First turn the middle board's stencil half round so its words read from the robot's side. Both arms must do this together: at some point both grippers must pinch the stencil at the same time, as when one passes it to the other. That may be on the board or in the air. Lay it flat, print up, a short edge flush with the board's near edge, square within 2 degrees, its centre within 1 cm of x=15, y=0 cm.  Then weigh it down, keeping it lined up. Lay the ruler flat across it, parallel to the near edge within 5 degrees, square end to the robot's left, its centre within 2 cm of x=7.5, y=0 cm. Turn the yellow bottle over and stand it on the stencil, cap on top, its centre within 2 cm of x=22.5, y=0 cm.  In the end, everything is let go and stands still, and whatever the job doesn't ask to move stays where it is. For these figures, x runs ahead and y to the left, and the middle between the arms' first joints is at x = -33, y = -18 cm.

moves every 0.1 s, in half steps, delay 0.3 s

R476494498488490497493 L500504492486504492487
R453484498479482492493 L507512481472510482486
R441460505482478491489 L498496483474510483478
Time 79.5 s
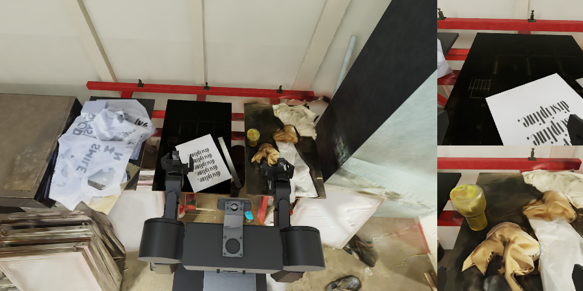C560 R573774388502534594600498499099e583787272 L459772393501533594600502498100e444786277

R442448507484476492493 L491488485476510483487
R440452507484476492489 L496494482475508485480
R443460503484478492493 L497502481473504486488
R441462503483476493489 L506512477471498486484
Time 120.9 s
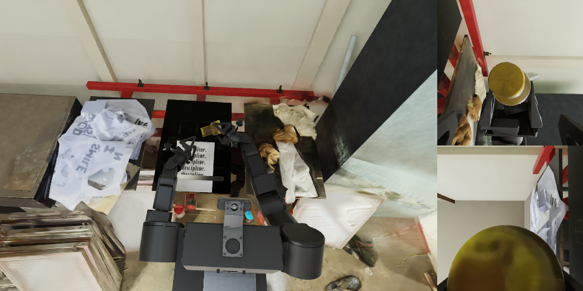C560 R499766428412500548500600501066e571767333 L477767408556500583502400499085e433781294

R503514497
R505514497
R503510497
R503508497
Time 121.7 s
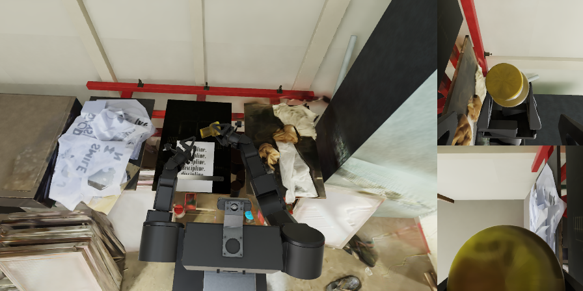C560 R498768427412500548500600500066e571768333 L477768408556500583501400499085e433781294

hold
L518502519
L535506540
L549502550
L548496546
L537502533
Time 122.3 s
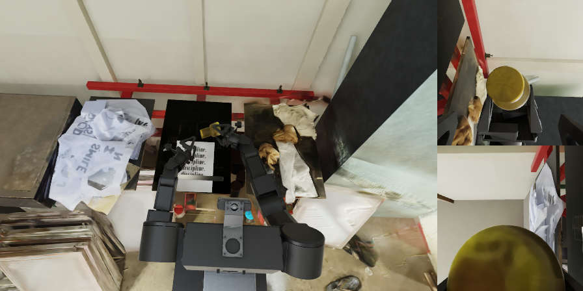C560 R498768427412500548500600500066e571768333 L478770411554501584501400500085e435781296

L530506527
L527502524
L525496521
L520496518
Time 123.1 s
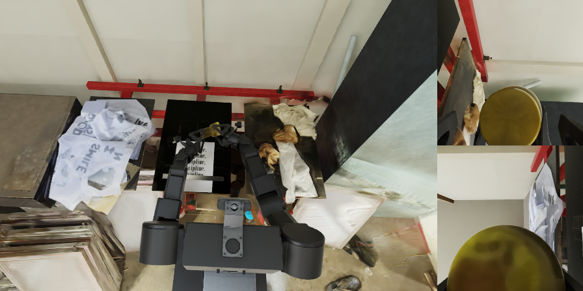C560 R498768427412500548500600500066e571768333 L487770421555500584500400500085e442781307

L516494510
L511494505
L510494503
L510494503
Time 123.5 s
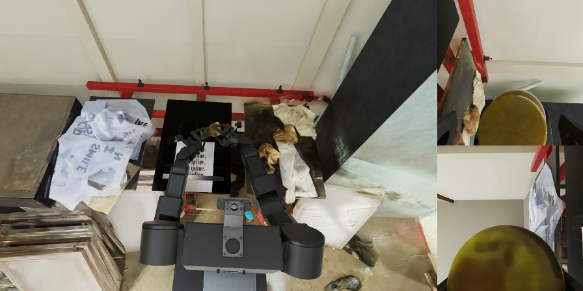C560 R498768427412500548500600500066e571768333 L489770423555500584500400500085e443780309

L508494502
L504496501500500500460
L502498501500500500460
L502496499500500500460
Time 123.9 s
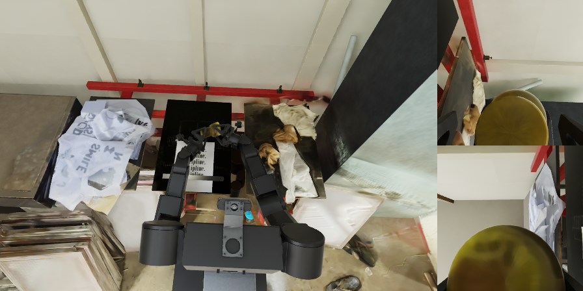C560 R498768427412500548500600500066e571768333 L490770424555500583500400500085e443780309

L502498501500500500481
L500500500500500500484
L500500500500500500484
L500498500500500500484
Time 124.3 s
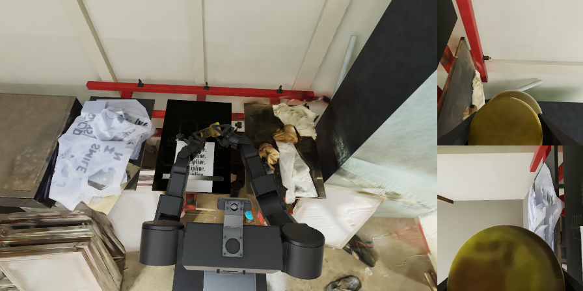C560 R498769427412501548500600499066e571768332 L490770424555500583501400500048e443780310

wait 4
R500498500500500500535
R500498500500500500535
R500498500500500500526
R500498500500500500507
hold
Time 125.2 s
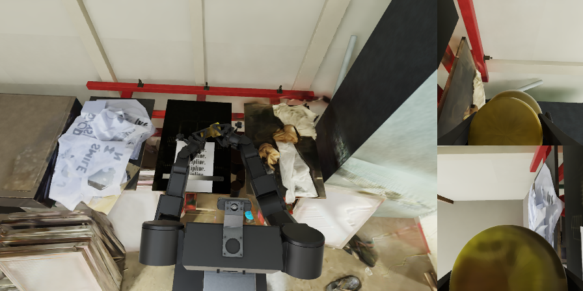C560 R498769427412501548500600499093e571768332 L490770424555501583501400501048e443780310

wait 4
R529500493
R558500484
R557506488
R559510487 L495504497496502514490
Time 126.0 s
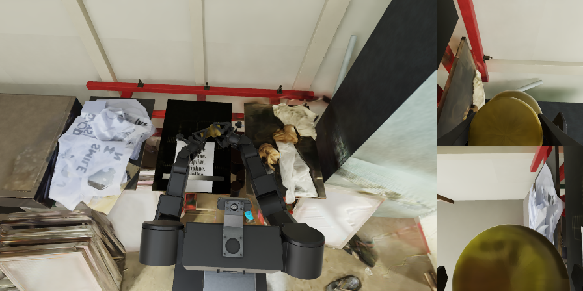C560 R499768427412500547500600499099e572768332 L490770424555501583501400500048e443780310

R559504481 L491510495494502530490
R545500485 L491496495498502522490
R555508488 L479488501500502525490
R555504481 L480496499498502532490
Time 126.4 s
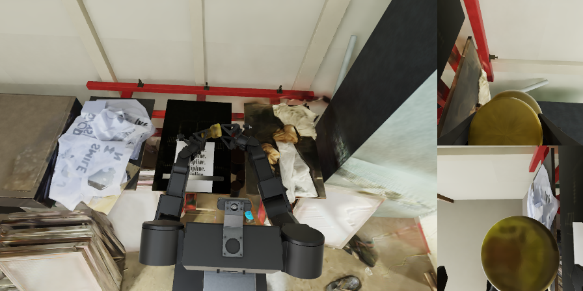C560 R510768424412500547500600500099e579770328 L492773423556509583510401505048e442779310

R562504477 L478498496496502538490
R568508479 L479496494496504538490
R560506479 L483494495497504536490
R556504478 L478496496496504538490
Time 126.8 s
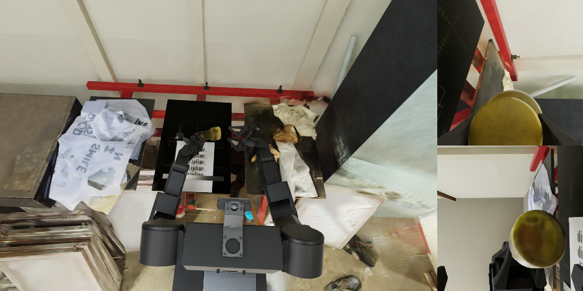C560 R521768421412500547500600500099e586771324 L488775423552525582530405509048e436776313

R535504486 L481498495496504538490
R516504494 L481498495496504538490e472472526
L483500495495504536490
L483500495495504534490
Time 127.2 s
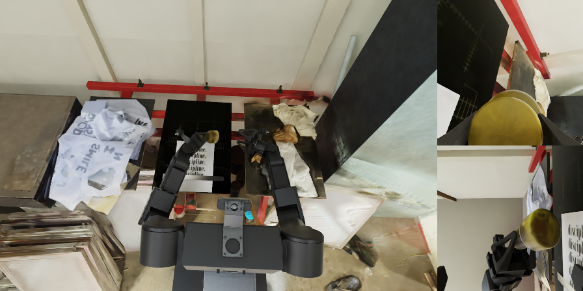C560 R531768417412501548501600500099e591772319 L486777422545542579554417513048e430771318

R499504498 L478500496496504538490
R499504498 L476500498494502540490
R499504498 L480502497494504538490
R501504498 L482500497495504536490
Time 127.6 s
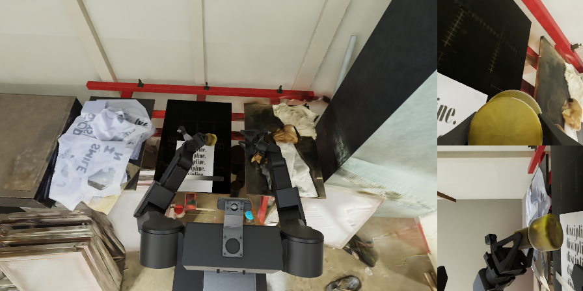C560 R531768417412501548501600500099e592772319 L483779420534557575574435515048e426765325

L475506493494502538490
L476506496494502540490
L474508495494502540490
L473508499494502538490
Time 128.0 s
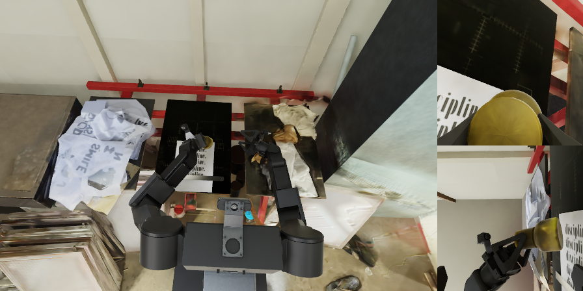C560 R531768417412501548501600499099e592773318 L481780419519568571589457517048e423757333

L466524495492502539490
L458536495492500539490
L462542496492498529490e500488508
L467538499495496517490
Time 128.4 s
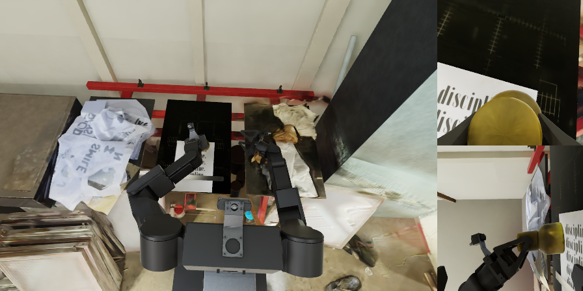C560 R531768417412501548501600500099e592773318 L480781418505573568596479515048e423750339

L476536498495496509490
L481534493496498507490
L486532490496498507490
L488526493497498505490
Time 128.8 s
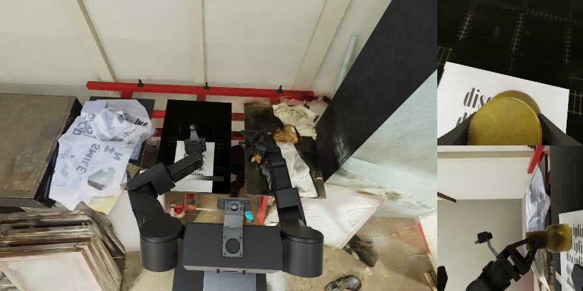C560 R531769417412501548501600499099e592773318 L476786418493575565599496516048e424747343

L491524494
L493526494
L496528493
L498526493
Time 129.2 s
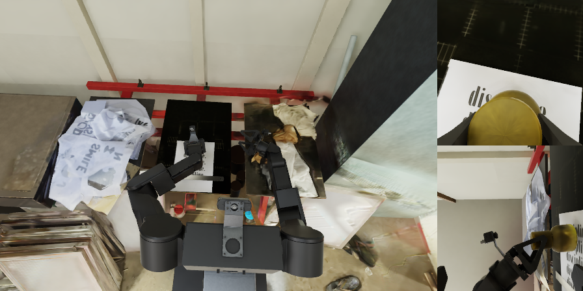C560 R531769417412501548501600499099e592773318 L474790418490575565599499516048e424748342

L500516494
L497512495
L497510495
L495508497
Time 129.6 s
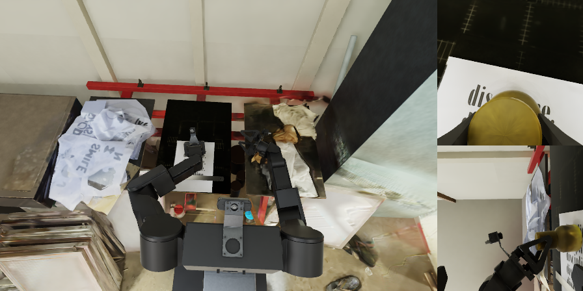C560 R531769417412501548501600499099e592773318 L474793417490575565599500515048e424749341

L497508495
L497508495
L497508497
L498504499
L499504498
L499504498
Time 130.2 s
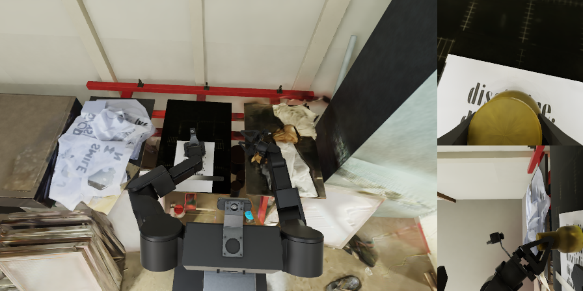C560 R531769417412501548501600499099e592773318 L474793417490576564599500516048e424749341

L499504498
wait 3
L498504499
L498508499
L498508499
L499508498
L499508498498500501539
L499506498498500501539
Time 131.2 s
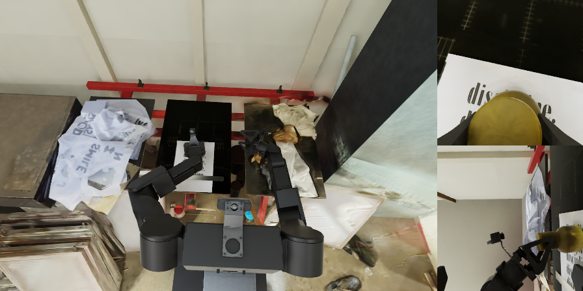C560 R531768417412501548501600499099e592773318 L474794417490576565599500516048e424750341

L500504500500500500529
L503496503502502501509
L504498501
L502496501
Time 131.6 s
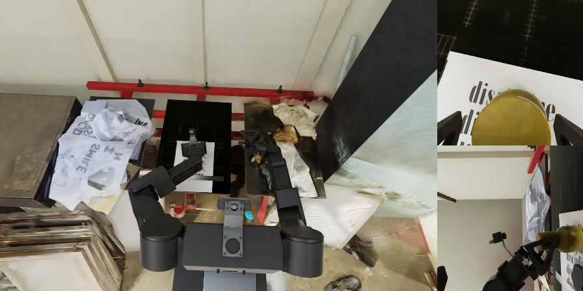C560 R531768417412501548501600499099e592773318 L473795417489576564599500517084e424750341

L503496503
L503496503
L502496501
L504474485
L506452470
L510428463504504499500
L493418465506504500500
L483422448502510501500
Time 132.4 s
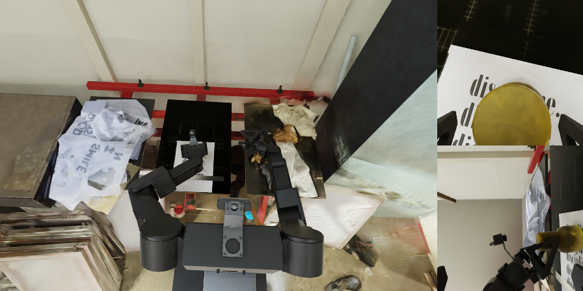C560 R531768417412501548501600499099e592773318 L474794414489578562598500517085e424749341

L481426431498514501500
L474424421498518501500e435454481
L475424417498520499500e432454474
L473434408495518497500
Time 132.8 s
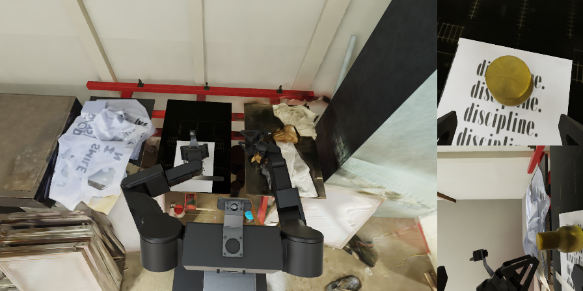C560 R531768417412501548501600499099e592773318 L475782404492579561599500514085e418742342

L473430408496520499500
L480446449502512501500
L490474483
L492494500
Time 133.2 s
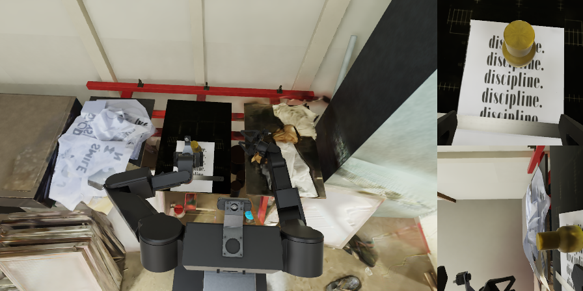C560 R531768417412501548501600499099e592773318 L470768384501582557600500499085e406733339

L493496502
L493494504
L493494504
L495494503
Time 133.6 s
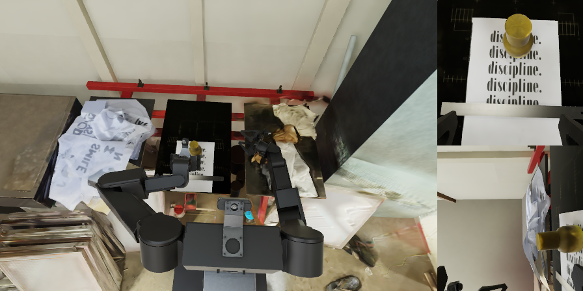C560 R531768417412501548501600499099e592773318 L470765382502582558600500497085e403729337

L495496503
L496498501
L496500499
L496500499
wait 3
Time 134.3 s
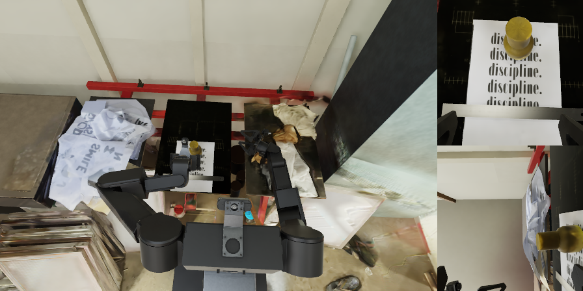C560 R531768417412501548501600499099e592773318 L469765382501581558600500498085e403729337

hold
hold
hold
hold
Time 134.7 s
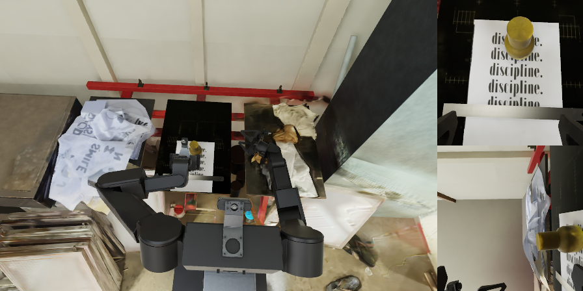C560 R531768417412501548501600499099e592773318 L469765382501581558600500498085e403728337

hold
hold
hold
hold
